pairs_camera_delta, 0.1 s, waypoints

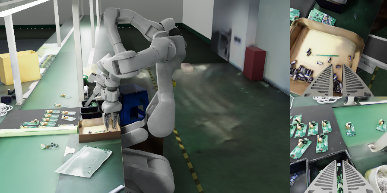R -376 52 2079, -60 72 34, 10 -35 93, 15. L -192 169 1773, -9 87 48, 85 -18 49, 28. Base. Camera 802, 0 -94 -34

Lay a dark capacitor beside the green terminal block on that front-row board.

R: position x=-1 y=+3 z=+2 rotation rx=-0.1 ry=-0.2 rz=-0.2 grip=+1 | L: position x=+0 y=+0 z=+0 rotation rx=-0.1 ry=+0.1 rz=-0.2 grip=-1 | base forward=-1 left=+0 turn_left=+0.0
